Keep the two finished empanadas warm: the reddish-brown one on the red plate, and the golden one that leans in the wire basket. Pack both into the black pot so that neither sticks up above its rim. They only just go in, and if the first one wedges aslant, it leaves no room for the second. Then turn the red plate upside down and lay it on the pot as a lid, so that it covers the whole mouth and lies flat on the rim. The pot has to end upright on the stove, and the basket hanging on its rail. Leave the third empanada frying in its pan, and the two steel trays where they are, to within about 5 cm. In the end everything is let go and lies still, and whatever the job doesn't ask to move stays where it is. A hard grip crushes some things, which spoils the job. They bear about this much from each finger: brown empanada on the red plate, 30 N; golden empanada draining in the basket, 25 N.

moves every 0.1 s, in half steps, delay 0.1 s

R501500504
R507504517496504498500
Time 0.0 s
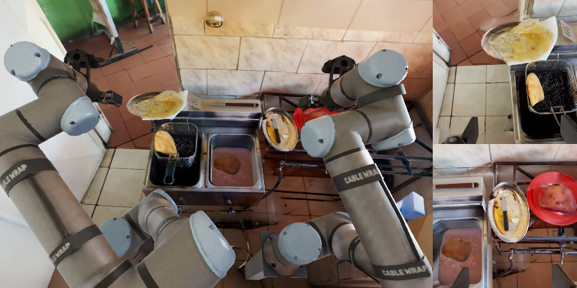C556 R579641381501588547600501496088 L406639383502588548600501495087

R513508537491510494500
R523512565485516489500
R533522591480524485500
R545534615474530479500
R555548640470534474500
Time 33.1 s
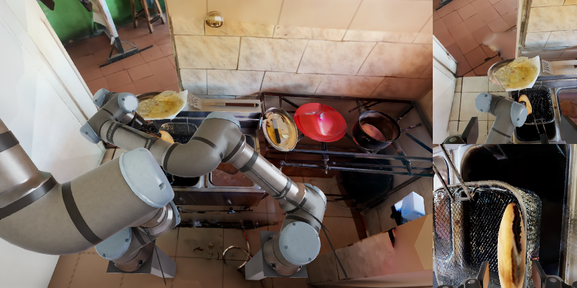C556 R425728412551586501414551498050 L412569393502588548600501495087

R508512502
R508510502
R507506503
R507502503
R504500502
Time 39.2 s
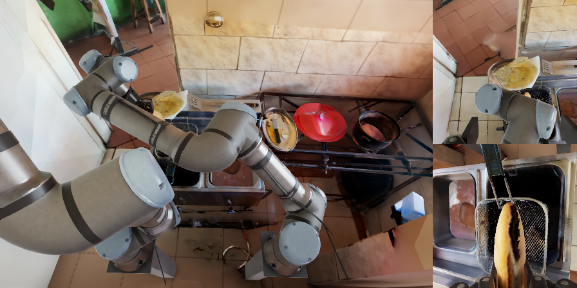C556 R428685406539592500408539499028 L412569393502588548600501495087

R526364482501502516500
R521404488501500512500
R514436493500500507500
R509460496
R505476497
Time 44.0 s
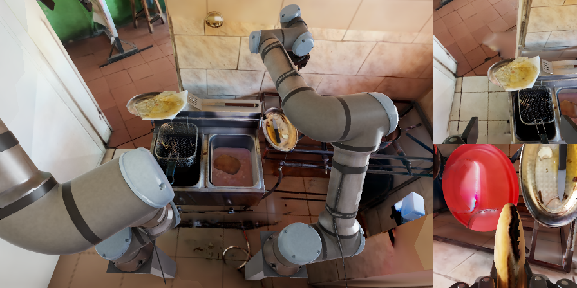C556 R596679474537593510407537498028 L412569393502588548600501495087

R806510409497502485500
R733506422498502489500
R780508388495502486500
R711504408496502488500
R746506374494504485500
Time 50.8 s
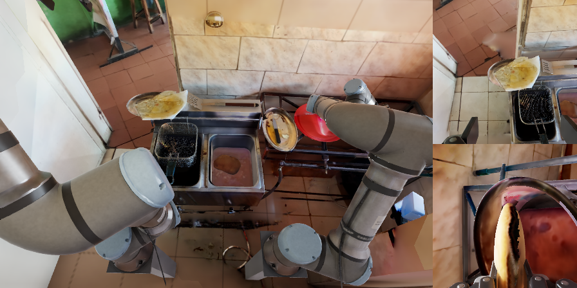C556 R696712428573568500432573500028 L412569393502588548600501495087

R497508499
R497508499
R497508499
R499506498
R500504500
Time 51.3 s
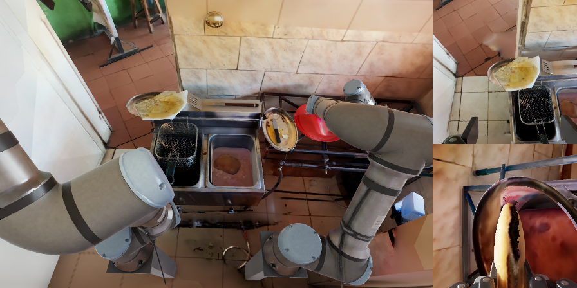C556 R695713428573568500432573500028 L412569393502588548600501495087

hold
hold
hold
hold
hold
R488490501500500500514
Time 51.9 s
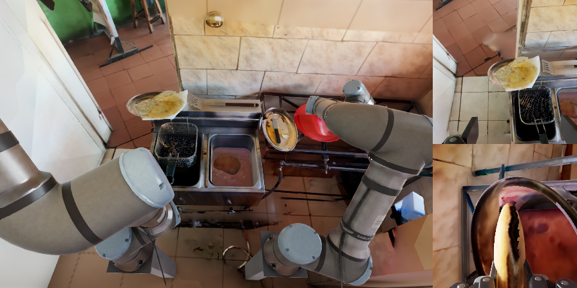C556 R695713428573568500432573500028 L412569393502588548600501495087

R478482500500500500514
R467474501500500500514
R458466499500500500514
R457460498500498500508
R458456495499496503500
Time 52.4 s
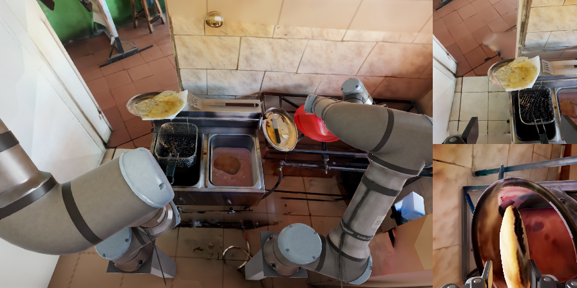C556 R692711428573568499432573500042 L412569393502588548600501495087

R463448489499486506500
R470438482498476508500
R475426474496464512500
R480414468496454515500
R484406463495448518500
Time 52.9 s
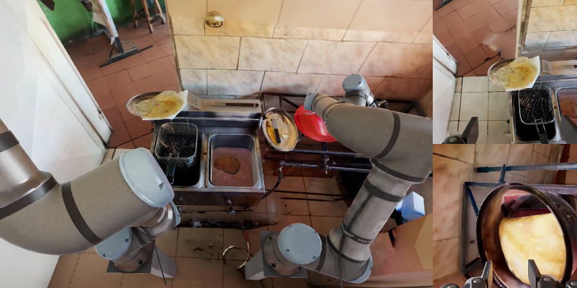C556 R687703427570571505430571493042 L412569393502588548600501495087

R483400461496444519500
R484400460496444519500
R482400459496444519500
R485412464497450517500
R486422469497456514500
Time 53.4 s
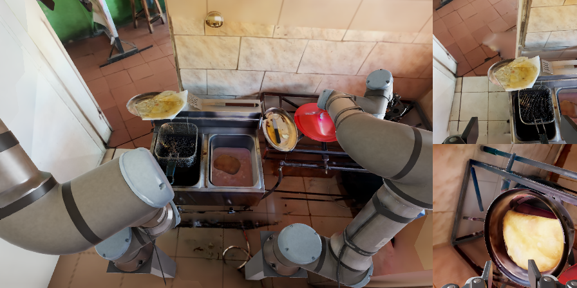C556 R685690422560577520427564474042 L412569393502588548600501495087

R490446475497468509500
R494464485499480506500
R496478491499488503500
R499488496
R499492498
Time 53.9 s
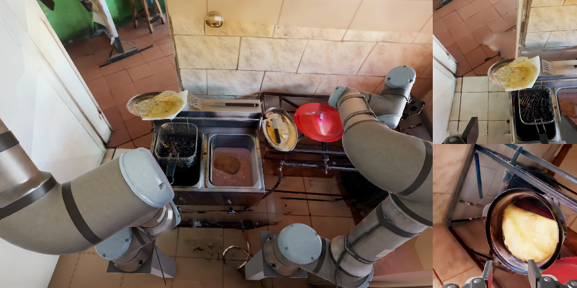C556 R683682418551581529430559460042 L412569393502588548600501495087

R499494498
R499496498
hold
hold
hold
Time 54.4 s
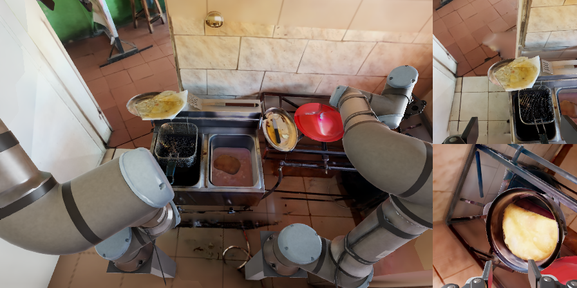C556 R683681418551581530430559459042 L412569393502588548600501495087

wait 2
R498508501
R495522506501494502500
R487546513502484503500
R478576520503472505500
R465604524505460507500
R454626525507450507500
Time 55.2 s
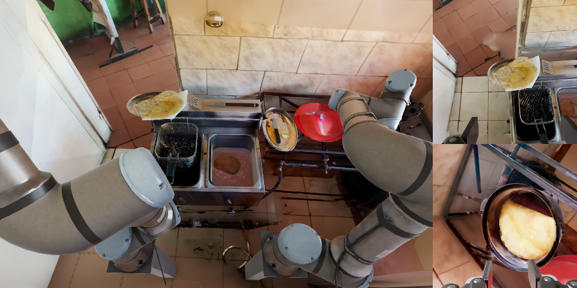C556 R682685419548581533432558456042 L412569393502588548600501495087

R440640522509440506500
R428646515512432504500
R415644507516424499500
R405636495518420495500
R394624483523418491500
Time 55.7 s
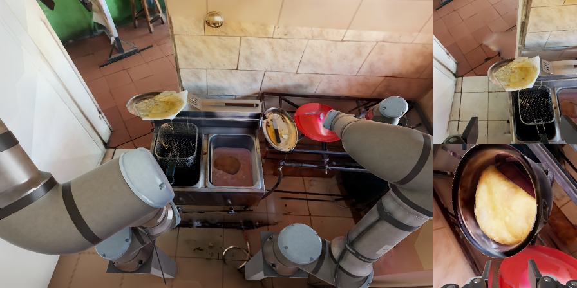C556 R673705422533580550447560440042 L412569393502588548600501495087

R388608471525420487500
R384590461528422484500
R385572453529428482500
R390554449528434481500
R400538450525444483500
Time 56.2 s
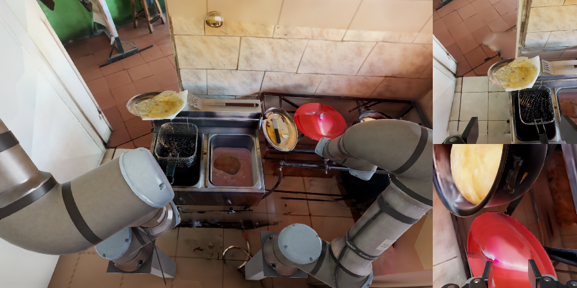C556 R658720419514572568475569432042 L412569393502588548600501495087

R415526454521454485500
R436516464516466489500
R459510475512478492500
R475506485507488495500
R488504494503494498500
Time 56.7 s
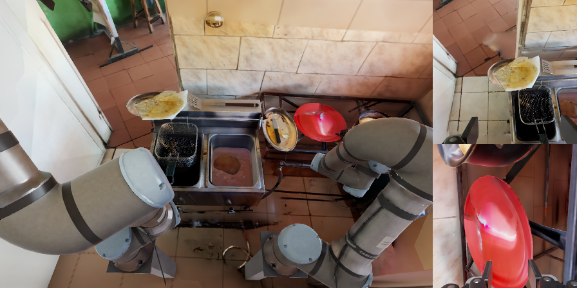C556 R645725412501562578498578438042 L412569393502588548600501495087

R495504496
R499504498
hold
hold
hold
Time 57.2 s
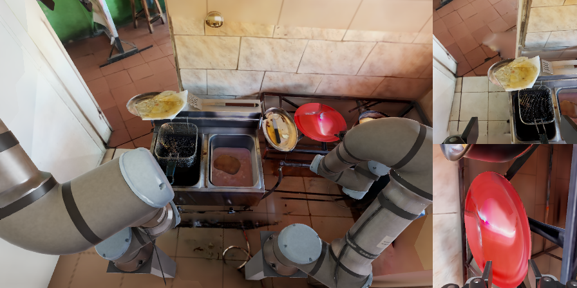C556 R644725411500561579500579439042 L412569393502588548600501495087

hold
hold
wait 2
R499510503502500499478
R499522506506500498478
R497532507509500499478
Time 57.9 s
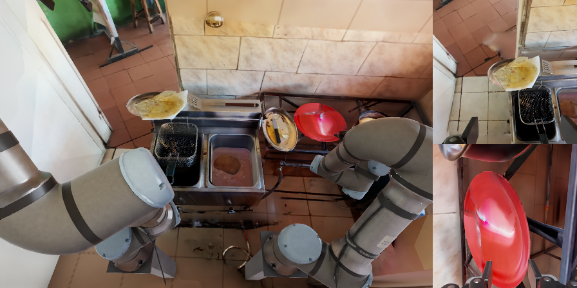C556 R644726411500561579500579439042 L412569393502588548600501495087

R496540508512500499490
R494544509513500501486
R496536508510500500500
R497536509510500500500
R498536508510500500500
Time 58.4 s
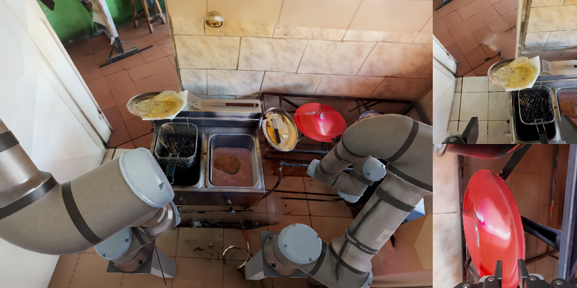C556 R643731412500557582500582443021 L412569393502588548600501495087

R500540510512500499500
R500542510513500501500
R500540510513500501500
R500538510510500500500
R498536508510500500500
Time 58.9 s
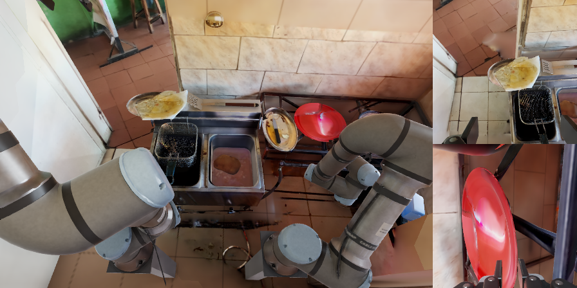C556 R643737414500553585500585447021 L412569393502588548600501495087

R500530507507500500500
R500524510507500500500
R500518514
R500514517
R498510518
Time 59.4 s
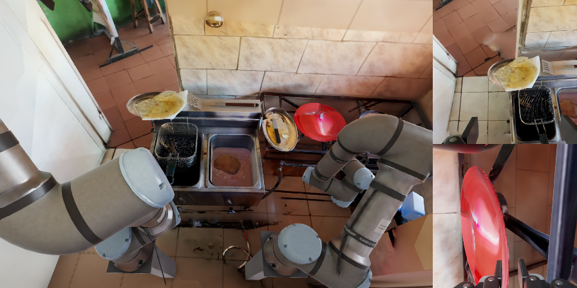C556 R643742415500549587500587451021 L412569393502588548600501495087

R498510518
R500508517503500501500
R499508516
R499506513
R499506513
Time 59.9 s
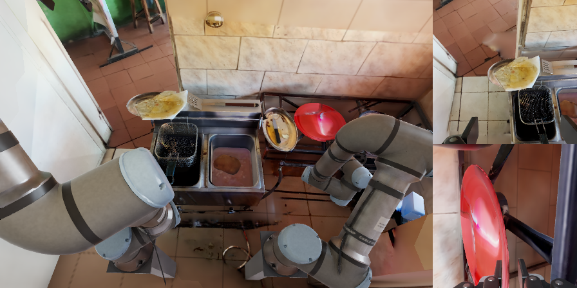C556 R643743418500548588500588452021 L412569393502588548600501495087

R499504513
R499502513
R500502510
R500502510
R498502508
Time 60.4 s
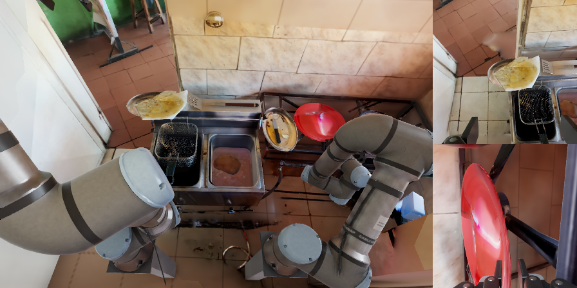C556 R643743420500547588501588453021 L412569393502588548600501495087

R498502508
R498502508
R498502508
R498504508
R498504508
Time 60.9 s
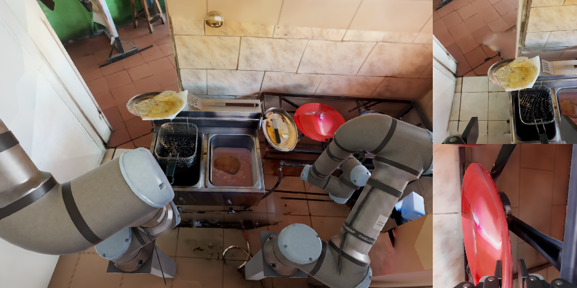C556 R643743421500547588501588453021 L412569393502588548600501495087

R498504508
R500502510
R500502507
R499502506
hold
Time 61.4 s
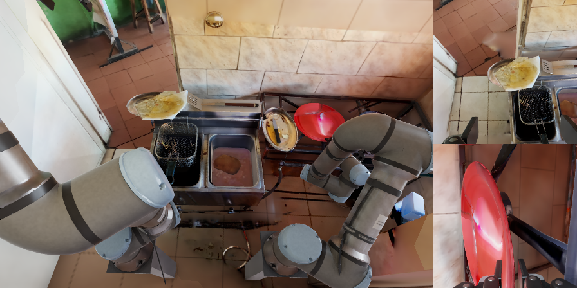C556 R643744422500547588501588453021 L412569393502588548600501495087

hold
hold
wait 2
R500500500500500500480
R502500499500500500480
R502500499500500500480
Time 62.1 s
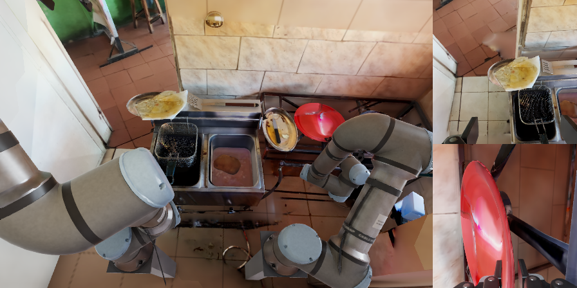C556 R643744423500547588500588453021 L412569393502588548600501495087

hold
R502500499500500500488
R500498500500500500494
R500498500500500500494
R500498500500500500494
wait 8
R498480501506500501494
R495458503510502500494
R491420504518504505494
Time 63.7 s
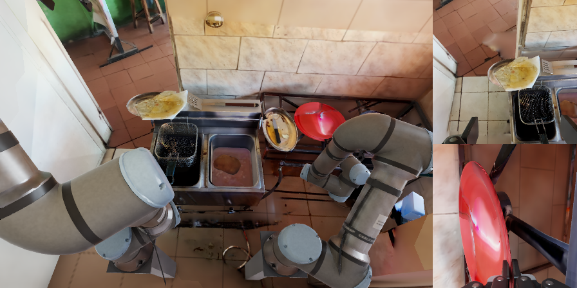C556 R643743422500547588500588453007 L412569393502588548600501495087

R486388505523506509494
R478362508527510518494
R473344506529514524494
R468334507529518531494
R466330507528520537494
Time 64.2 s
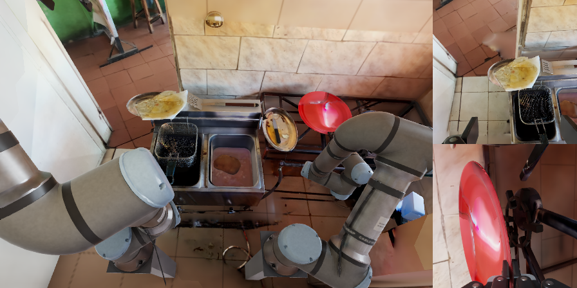C556 R641727423501537593493593463007 L412569393502588548600501495087

R464328508528522541494
R464328508528522544494
R464334508527522542494
R466340507526522541494
R470364506522518536494
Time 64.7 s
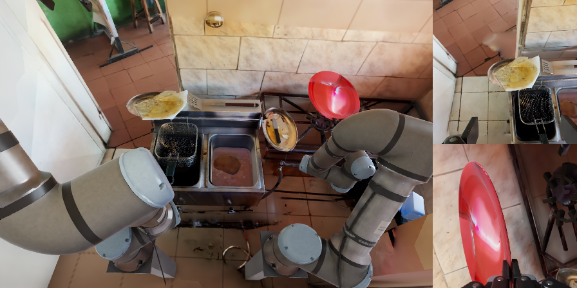C556 R636704424505525597472593477007 L412569393502588548600501495087

R475384505519516531494
R482420502512510521494
R488450501507506514494
R493474500503504508494
R497488499
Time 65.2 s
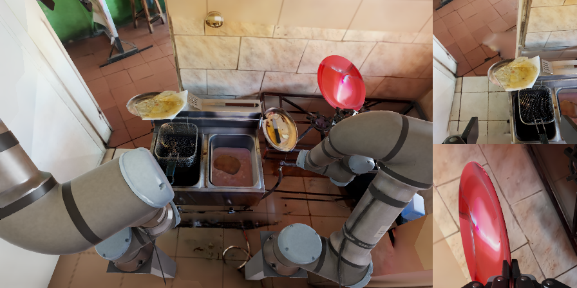C556 R632685425510516598456589490006 L412569393502588548600501495087

R498496501
hold
hold
hold
hold
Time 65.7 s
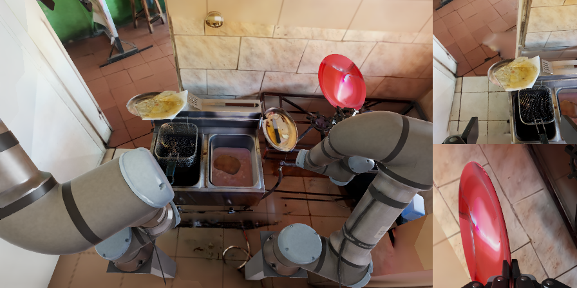C556 R632684425510516598455589490006 L412569393502588548600501495087

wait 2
R503500501502500503494
R506498501503502508494
R507496503506506515494
R509494503508508522494
R512492504509512528494
R515490504512514535494
R518486505514516541494
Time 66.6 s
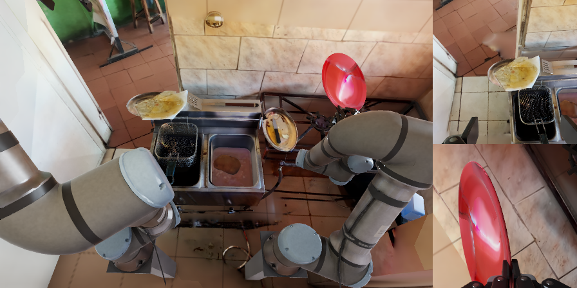C556 R633684426512514598447585494006 L412569393502588548600501495087

R519484504516518547494
R521482505519520552494
R522482504521520559494
R524480503524522563494
R526480502526522567494
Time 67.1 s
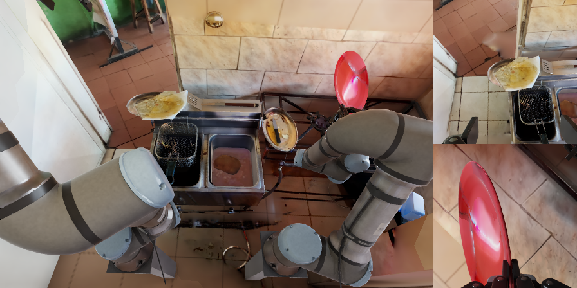C556 R636681426519510598428569507006 L412569393502588548600501495087

R527478501530522572494
R527476501534522574494
R528476498536522577494
R528474498540522579494
R528474495544520581494
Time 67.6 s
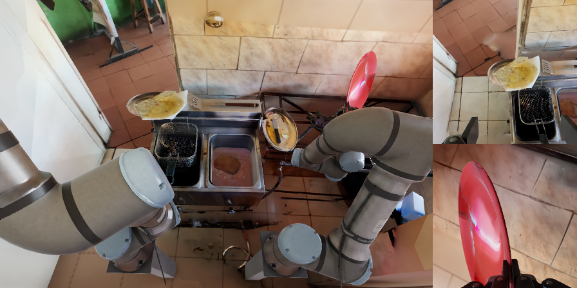C556 R640678426528503596410535525006 L412569393502588548600501495087

R529474492545520583494
R528474491548518584494
R526476489551516584494
R527476486552514583494
R527476486555512584494
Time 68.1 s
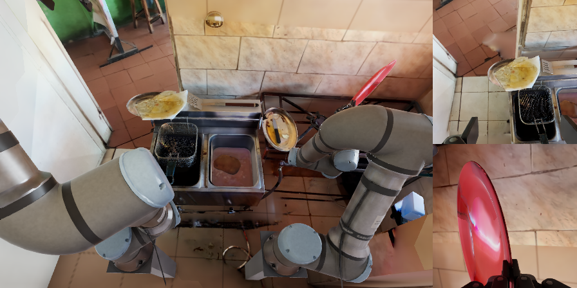C556 R644674425538495592408487537006 L412569393502588548600501495087

R526478485557510582494
R525478483557510580495
R524480481556508578495
R522482480557506575495
R521484481557506572495
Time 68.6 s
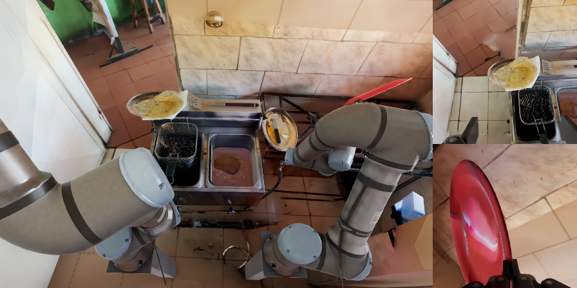C556 R648671423547487587426441531006 L412569393502588548600501495087

R520486479556504571495
R518488480555504566495
R517488479552502561495
R515490480551502557495
R515492480548500552495
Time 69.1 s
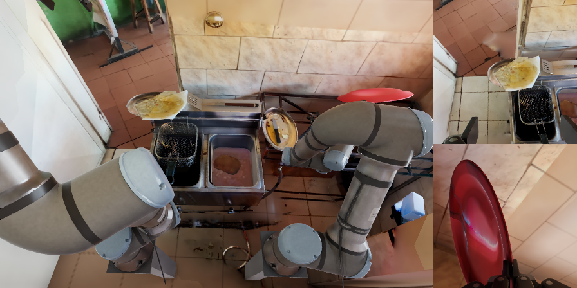C556 R651669420555481581454412511006 L412569393502588548600501495087

R512494482544500547495
R511494485538500542495
R510496486534500535495
R508496487528500530495
R506498491523500523495
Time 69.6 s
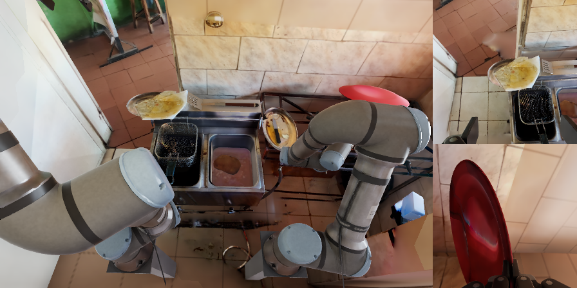C556 R653668417560477576476403490006 L412569393502588548600501495087

R504498492517500518495
R502500496510500510495
R502500499506500505495
hold
hold
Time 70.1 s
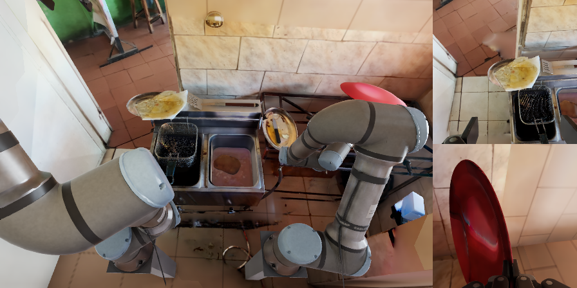C556 R654667416562476574484403482006 L412569393502588548600501495087

hold
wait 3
R513510498
R549536493499496498495
R594576481497494499495
R639618463497490502495
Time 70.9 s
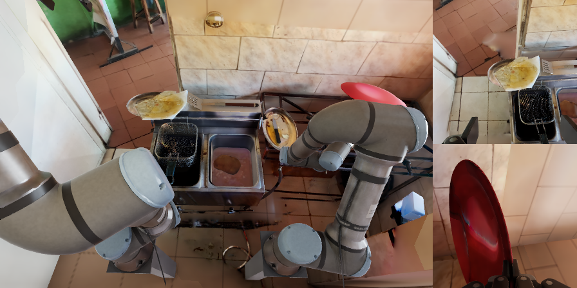C556 R656669416562476575484403482006 L412569393502588548600501495087

R667652439495488503495
R669662420495488506495
R640642421496490505495
R595602437498492504495
R557564459
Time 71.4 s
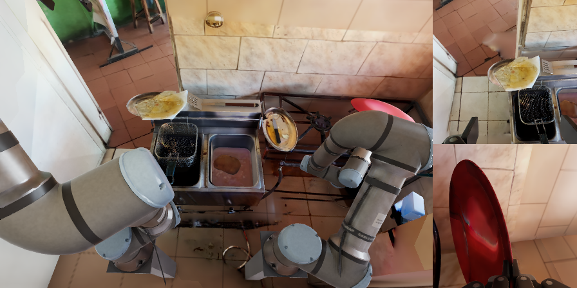C556 R678689408558478578487402483006 L412569393502588548600501495087

R527534476
R514516488
R505508494
R502502496
R502500499
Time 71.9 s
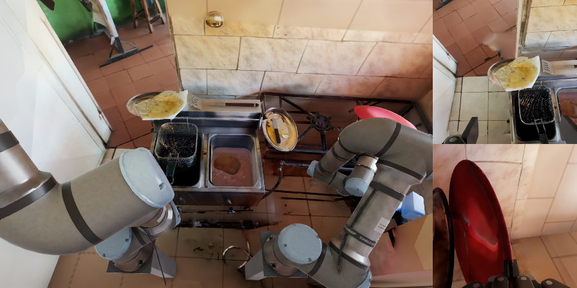C556 R683695404557479579488402483006 L412569393502588548600501495087

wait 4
R499512498
R498522494
R499534491
R499536491
R498540489
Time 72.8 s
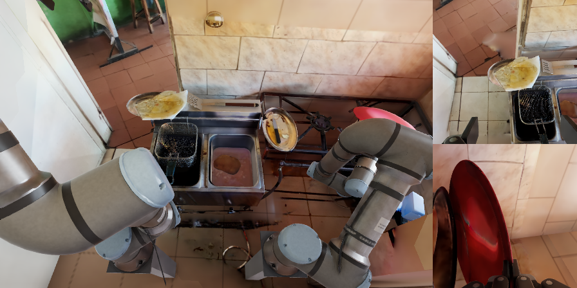C556 R683697403557479579488402483006 L412569393502588548600501495087

R498542489
R496546491
R496548491
R496550491
R493550490
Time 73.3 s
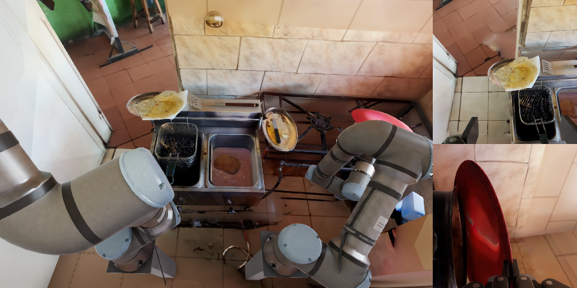C556 R682703402557479579488402483006 L412569393502588548600501495087

R494540492
R495538493
R497538495
R498538497
R498538497
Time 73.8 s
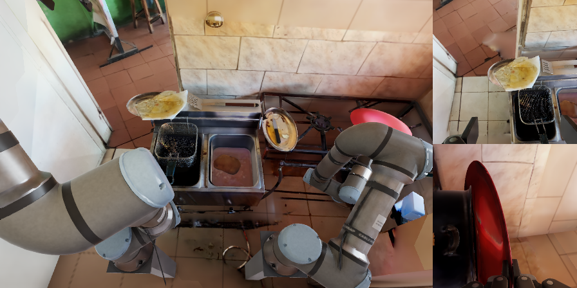C556 R682709401557479579488402483007 L412569393502588548600501495087

R498536497
R498532497
R498530497
R498526497
R498524497
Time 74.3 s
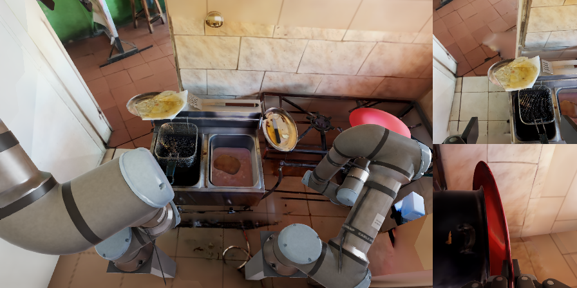C556 R681714401557479579488402483008 L412569393502588548600501495087

R499522498
R499518498
R499516498
R499516498
R499516498
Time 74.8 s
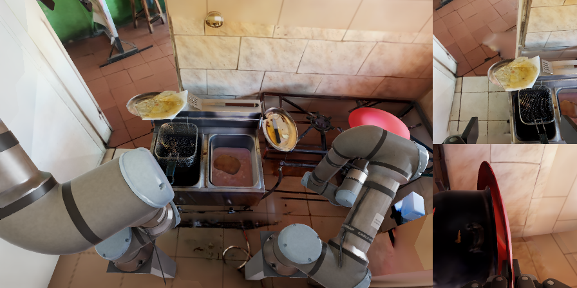C556 R681716400557479579488402483008 L412569393502588548600501495087

R499516498
R499514498
R499514498
R499512498
R500512500
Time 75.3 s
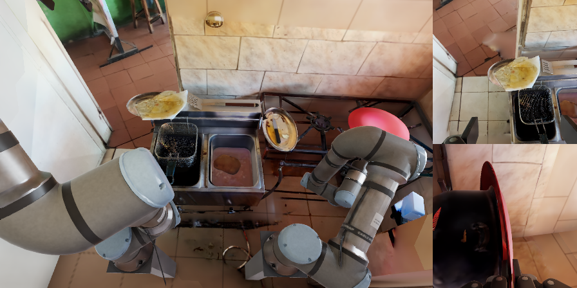C556 R681718400557479579488402483008 L412569393502588548600501495087

R500512500
R500512500
R500512500
R499512498
R499512498
